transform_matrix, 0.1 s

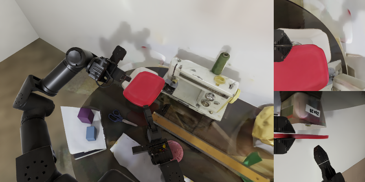R 461 133 156, 71 71 4, -1 -5 100, 11. L 544 288 220, 53 -10 -85, -19 -98 0, 0. Camera 123 -20 899, 46 28 -84, 50 -86 -1
right matrix: -0.706 -0.012 0.708 0.461 0.707 -0.046 0.705 0.133 0.024 0.999 0.041 0.156; gripper: 0.011
left matrix: 0.830 -0.186 0.526 0.544 -0.159 -0.983 -0.097 0.288 0.535 -0.003 -0.845 0.220; gripper: 0.000

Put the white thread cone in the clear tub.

right matrix: -0.707 -0.015 0.707 0.482 0.706 -0.046 0.706 0.156 0.022 0.999 0.043 0.154; gripper: 0.000
left matrix: 0.830 -0.187 0.525 0.544 -0.159 -0.982 -0.097 0.288 0.534 -0.003 -0.845 0.221
